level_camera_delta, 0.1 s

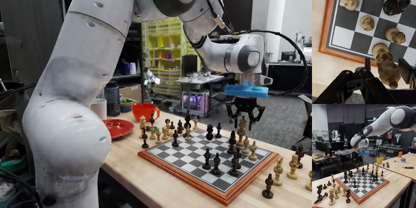R 336 297 776, 0 100 -1, -85 0 53, 44. Camera 396, 0 25 97, 100 1 0

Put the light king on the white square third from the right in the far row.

R501485505501500500515
